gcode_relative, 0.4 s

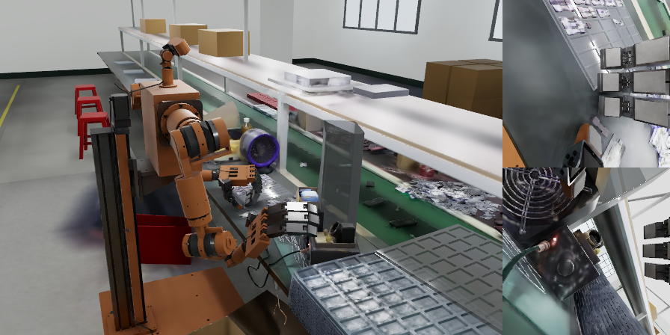R 328 -435 143, 94 -1 -33, 0 100 -2, 114, tips -129 -30 147, -226 -162 111, -204 -195 108, -176 -221 95. L 319 54 14, -4 10 -99, 92 39 0, 29, tips -133 64 125, -125 97 123, -100 123 122, -78 148 112. Camera -330 -1656 860, 35 87 -34, 93 -37 0

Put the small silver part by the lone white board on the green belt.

T2 G91 G1 X3.8 Y-1.7 Z-0.8 A0.0 B0.0 C0.0 S28.2
